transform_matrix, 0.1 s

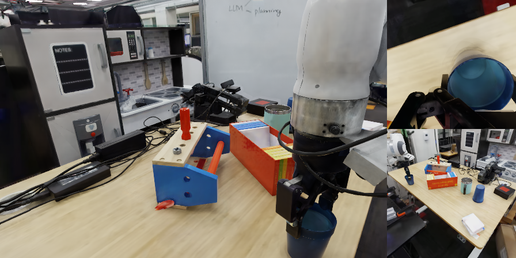R 368 214 67, -1 0 -100, 34 94 0, 73. Camera 302 567 360, 61 -70 -36, -76 -64 -5
matrix: -0.939 0.343 -0.007 0.368 0.343 0.939 0.004 0.214 0.008 0.001 -1.000 0.067; gripper: 0.073

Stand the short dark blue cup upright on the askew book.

matrix: -0.940 0.342 -0.006 0.367 0.342 0.940 0.004 0.212 0.007 0.002 -1.000 0.081; gripper: 0.033
